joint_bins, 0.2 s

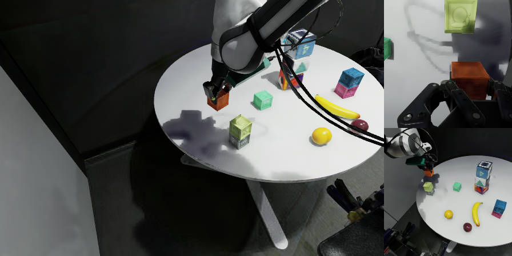R joints 13 48 6 -94 -11 149 14, 682 225 163, 14 3 -99, -20 98 0, 48. Camera 152 533 657, 65 -24 -72, -42 -90 -9

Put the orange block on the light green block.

128 114 127 104 127 139 130 25
